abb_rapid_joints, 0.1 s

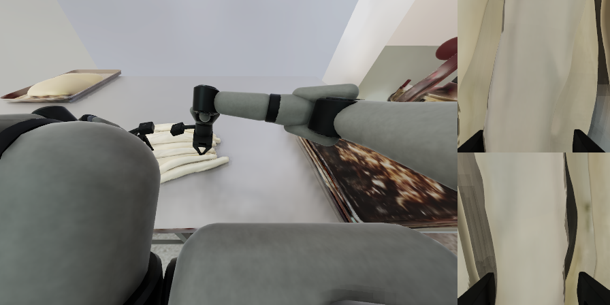R joints -68 -2 -67 -88 10 70 -57, 458 169 36, 1 20 -98, 100 7 2, 44. L joints -40 97 -46 -107 32 0 -62, 426 362 35, 12 -46 -88, -97 -26 0, 45. Torso joints 577. Base. Camera 66 61 422, 70 0 -72, 0 -100 0
T_ROB_R: MoveAbsJ [-68.1,-1.8,-66.8,-88.0,10.2,70.4,-57.3], vmax, fine, tool0;
T_ROB_R: g_MoveTo 43.6;
T_ROB_L: MoveAbsJ [-40.4,96.6,-46.3,-106.8,31.9,0.2,-62.4], vmax, fine, tool0;
T_ROB_L: g_MoveTo 45.0;
Set_torso [576.8];
Set_base [0.0,0.0,0.0];

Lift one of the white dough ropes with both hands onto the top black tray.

T_ROB_R: MoveAbsJ [-67.9,-1.8,-66.7,-88.1,10.3,69.9,-57.4], vmax, fine, tool0;
T_ROB_L: MoveAbsJ [-40.4,96.5,-46.3,-106.7,31.9,0.2,-62.4], vmax, fine, tool0;
T_ROB_L: g_MoveTo 45.8;
